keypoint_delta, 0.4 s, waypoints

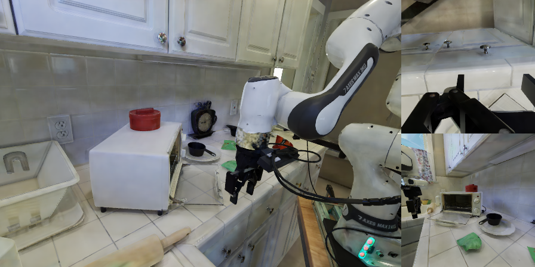R 145 354 491, -1 100 1, -77 0 -64, 72. Camera 435, 2 31 95, 100 -6 0

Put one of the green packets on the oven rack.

R491481692548494472529495444
